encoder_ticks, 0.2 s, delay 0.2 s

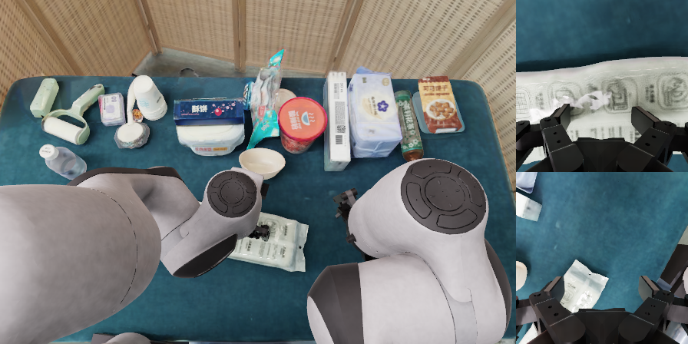R joints 15 -45 7 -168 1 126 33, 288 -156 247, 7 -5 -100, -86 -51 -4, 85. L joints 28 1 -57 -163 14 165 -79, 314 63 68, 5 3 -100, -16 -99 -4, 70. Camera 156 10 852, 36 2 -93, 13 -99 2
2217,1532,2123,140,2054,3478,2427,85,2363,2055,1394,190,2213,3927,1145,70

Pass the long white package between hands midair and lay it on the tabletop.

2340,1542,2186,60,2047,3606,2359,85,2359,2033,1381,259,1889,3816,1460,70
